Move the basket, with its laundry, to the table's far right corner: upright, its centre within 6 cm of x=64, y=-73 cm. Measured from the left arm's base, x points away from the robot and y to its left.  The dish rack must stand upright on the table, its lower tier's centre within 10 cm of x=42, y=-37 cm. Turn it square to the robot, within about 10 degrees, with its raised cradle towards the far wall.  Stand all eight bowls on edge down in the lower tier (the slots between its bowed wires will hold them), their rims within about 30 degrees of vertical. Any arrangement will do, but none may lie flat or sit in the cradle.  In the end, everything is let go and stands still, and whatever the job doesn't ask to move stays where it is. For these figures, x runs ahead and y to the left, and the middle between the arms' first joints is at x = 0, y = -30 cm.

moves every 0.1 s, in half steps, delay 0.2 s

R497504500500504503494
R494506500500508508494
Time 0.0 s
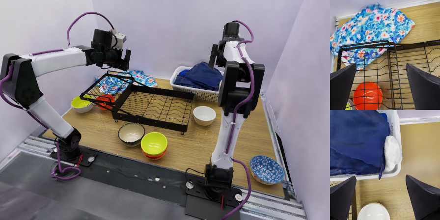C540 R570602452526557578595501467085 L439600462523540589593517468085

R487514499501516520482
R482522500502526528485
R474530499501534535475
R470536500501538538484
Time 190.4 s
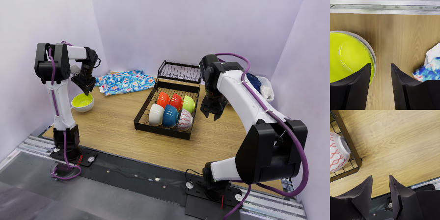C540 R543618378530585544582500443029 L381645462452587513526499597034

L502508486
L500508482
L500508476
L502504483
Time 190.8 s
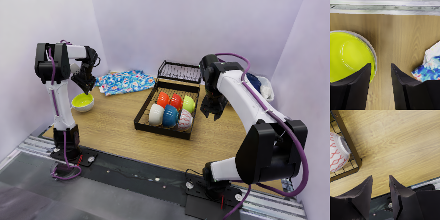C540 R543618378530585544582500443029 L381645461452587513526500597034

L504498493
hold
hold
hold
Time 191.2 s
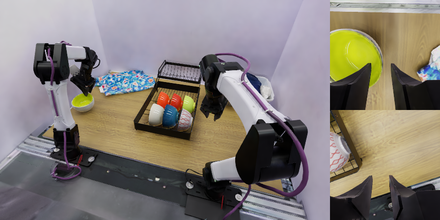C540 R543618378530585544582500443029 L381645459452587511526502597034

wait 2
L501502499500502500466
L500502500500500500466
L500502500500500500478
hold
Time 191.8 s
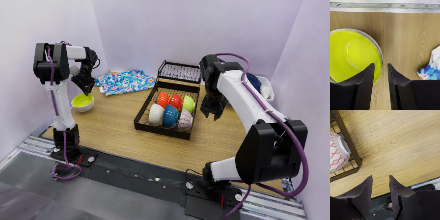C540 R543618378530585544582500443029 L381645458452587511526502597014

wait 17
L500484503
L500470503
L499442501
L498418496
L499406486
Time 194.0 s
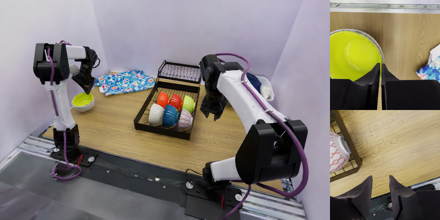C540 R543618378530585544582500443029 L381644460452587512526500597004

L500402479492500500497
L508420470491502495497
L515436462491504492497
L534460458499508480497
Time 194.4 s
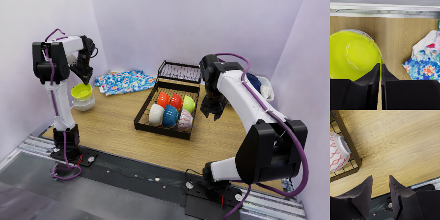C540 R543618378530585544582500443029 L381629464452586518526494596004

L556468461510512471497
L570472466520514462497
L581480476527516457497
L587490489531518456497
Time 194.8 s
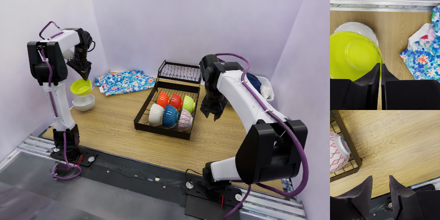C540 R543618378530585544582500443029 L385622461459588522527489596004

L589496499533518454497
L591496506533520454497
L593492510535522451497
L594486512535524451497
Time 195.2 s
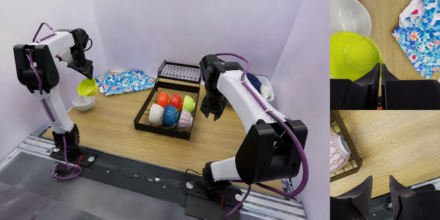C540 R543618378530585544582500443029 L395619457477590538530470590004

L594484512535526451497
L596480513535528451497
L597478511535530451497
L597478511535532451497
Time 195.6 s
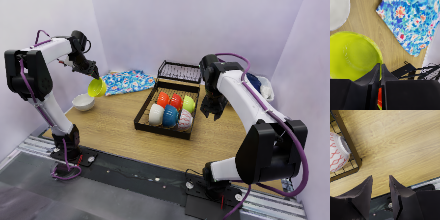C540 R543618378530585544582500443029 L406618456499585553530450581004

L598474510535534451497
L598470510535536451497
L600466508535538451497
L598462507537540453497
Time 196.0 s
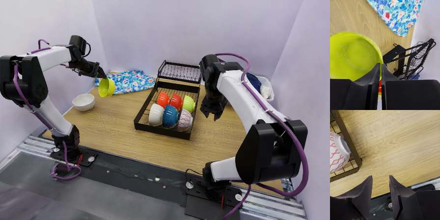C540 R543618378530585544582500443029 L417617456521575563528434569004

L598460504537542453497
L598458501538544454497
L598454499538546454497
L598452496539546457497
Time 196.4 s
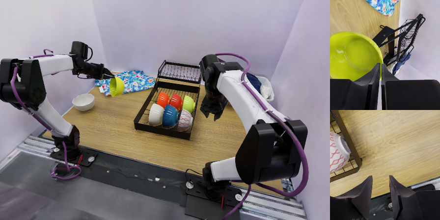C540 R543618378530585544582500443029 L428616456543560567524420556004

L596454495539548457497
L595462493536550460497
L594468490533552463497
L591468488532554464497
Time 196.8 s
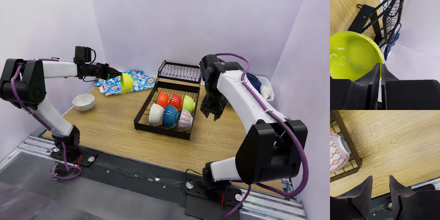C540 R543618378530585544582500443029 L440611456564540566517409538004

L590464481535556467497
L587466478535556467497
L584468475535558470497
L579472474535554472497
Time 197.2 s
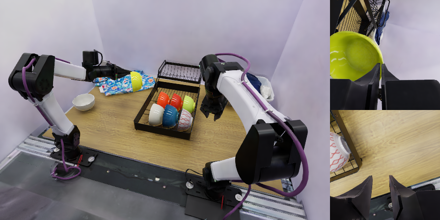C540 R543618378530585544582500443029 L453609456581522555510403524004

L571472475535550475497
L553468477531540480497
L537478479526530483497
L523490483519522488497
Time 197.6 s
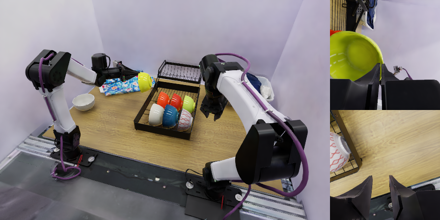C540 R543618378530585544582500443029 L464610455592507538503401512004

L518504486515516492497
L516512488510514495497
L515512489508512497497
L512516489505510497497
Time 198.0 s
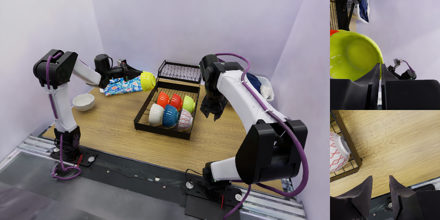C540 R543618378530585544582500443029 L467609454595500531498400505004

L511520491504510498497
L508524491503508497497
L508522491501508499497
L506518490501508499497
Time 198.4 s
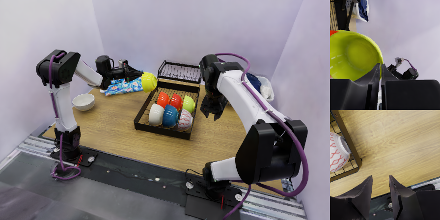C540 R543618378530585544582500443029 L468610453596498529497400502004

L505516488500508500497
L505516488500508500497
L504516490499508501497
L504516490499508501497
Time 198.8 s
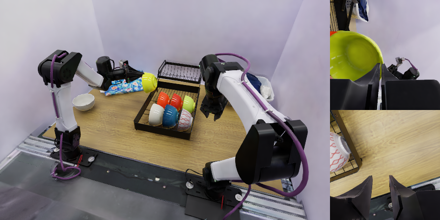C540 R543618378530585544582500443029 L469610454596497529496400501004

L504516490497506500497
L504512493
L501506496
L500502497
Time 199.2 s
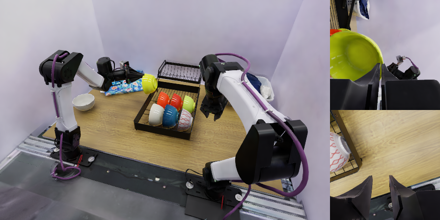C540 R543618378530585544582500443029 L469612453596497527497400502004

hold
hold
hold
hold
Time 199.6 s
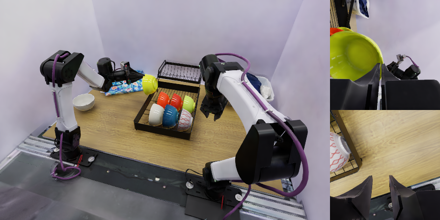C540 R543618378530585544582500443029 L470612452597497525496400502004

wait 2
L501508499501500501497
L503516497503502503497
L505530497
L508542497
L508554497
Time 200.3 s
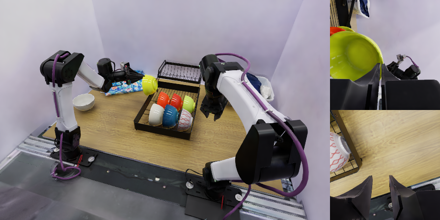C540 R543618378530585544582500443029 L470613452597497525497400502004

L508556497506502503497
L507552498507502501497
L510548498510500501497
L510546498509500502497
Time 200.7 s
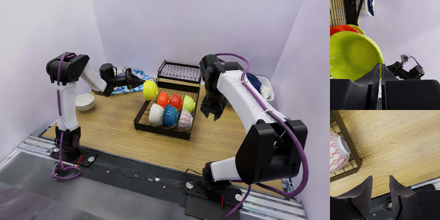C540 R543618378530585544582500443029 L470621451597499525498400506004

L508542497507500504497
L507534501507500504497
L507526501509498508497
L507524501511498512497
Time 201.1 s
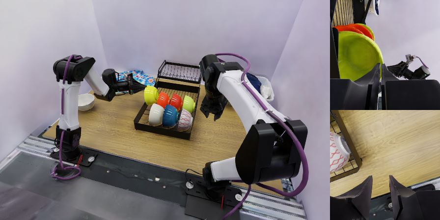C540 R543618378530585544582500443029 L472629451597501523499400507004

L510522501511498515497
L507520501506498514497
L507516501507498517497
L509510502510498519497
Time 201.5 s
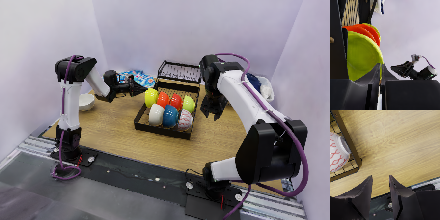C540 R543618378530585544582500443029 L472633450597504523503400505004

L509504502510498519497
L509502502513498522497
L507502504513500525497
L507502504511500523497
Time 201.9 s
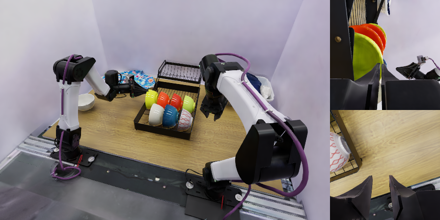C540 R543618378530585544582500443029 L473635450597509523509400502004

L504504504511500521497
L503504503508500515497
L502502504506500511497
L502502504503500508498
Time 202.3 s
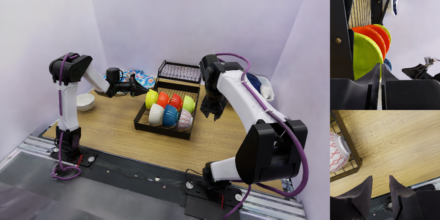C540 R543618378530585544582500443029 L474635450596516524517401498004

L500502503502500507497
L500502503500498506497
hold
hold
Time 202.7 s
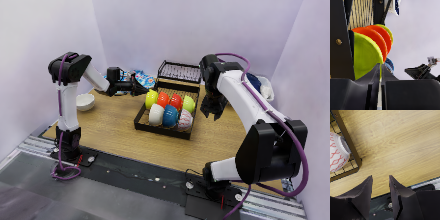C540 R543618378530585544582500443029 L474635450596518523519402496004

hold
hold
hold
hold
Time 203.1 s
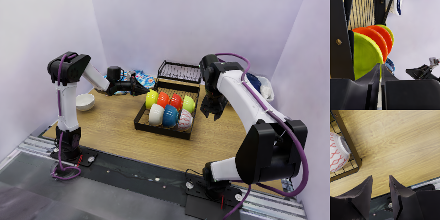C540 R543618378530585544582500443029 L475635450595519524521402496004

L500500500500500500520
L500500500500500500520
L500500500500500500518
L501494499
L501492499
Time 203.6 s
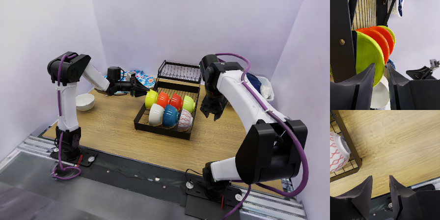C540 R543618378530585544582500443029 L474636450595521525522402498022

L501492499
L500492500
L487488502
L475486504
L466462505
L456438507
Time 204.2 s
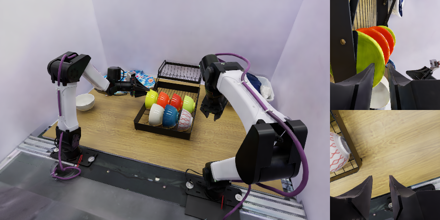C540 R543618378530585544582500443029 L474636450595521525522402498023

L451426504502502507500
L452424500501500514500
L442452499497498530506
L430486494493494544506
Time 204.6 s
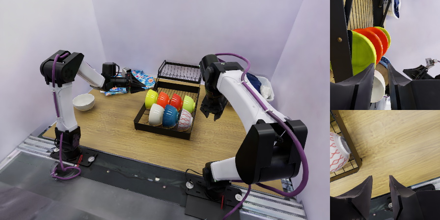C540 R543618378530585544582500443029 L468628452594520527522403495023

L420520493487490553508
L413540492484486560500
L409548488484484563506
L407546487485484565500
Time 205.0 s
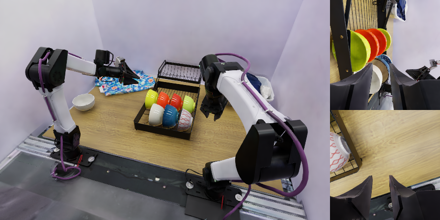C540 R543618378530585544582500443029 L460620454589533531538408492031

L404540487489484563500
L404534487489484563500
L403530489492484563500
L402526490492484563500
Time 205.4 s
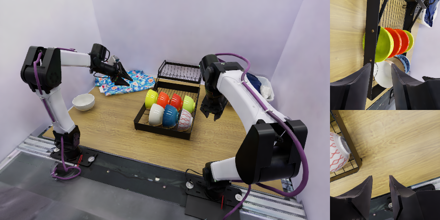C540 R543618378530585544582500443029 L448624455574557537562421498035

L400524489492484563500
L397520489492482563500
L397518489494482561500
L396516490495482563500
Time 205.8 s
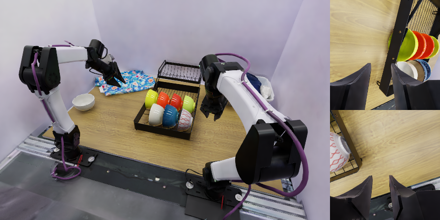C540 R543618378530585544582500443029 L436627455553575540581441503035

L395514492495482563500
L393510493495482563500
L395510492495480563500
L395510492495480563500
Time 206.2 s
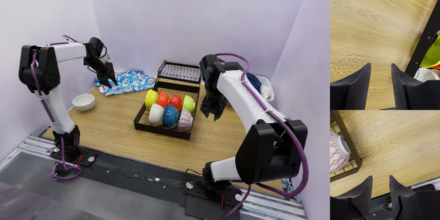C540 R543618378530585544582500443029 L425629455528586543593465509035

L395512492495480563500
L396510493497480564500
L401514494496482561500
L409520494495484557500
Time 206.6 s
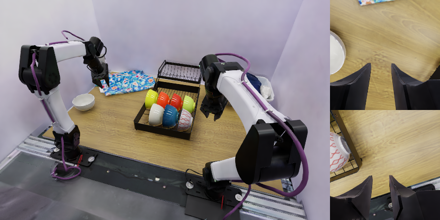C540 R543618378530585544582500443029 L412630455501589545598490517035

L424524492494486546500
L441536488491488535500
L454546488490492526500
L463546491491494519500
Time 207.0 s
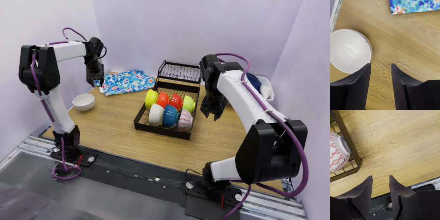C540 R543618378530585544582500443029 L401630456479586546597511523035

L471544493492494515500
L476540494494494513500
L476538497495494512500
L477540496494494510500
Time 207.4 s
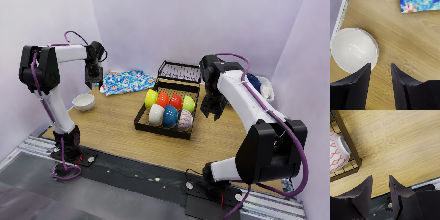C540 R543618378530585544582500443029 L399634455474585545596517523035

L478542494492494509500
L478536494493494507500
L478532494493494507500
L480526493493494507500
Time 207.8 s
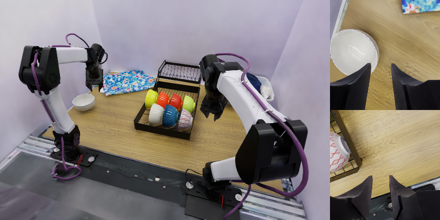C540 R543618378530585544582500443029 L398636455473585545596518523035

L481522494493494507500
L483522492493494507500
L481522491492496509500
L484522491492496506500
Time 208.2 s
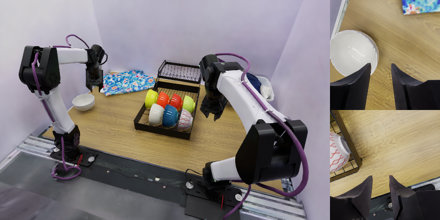C540 R543618378530585544582500443029 L398637455473585546595518524035

L487514494495496506500
L493506496
hold
hold
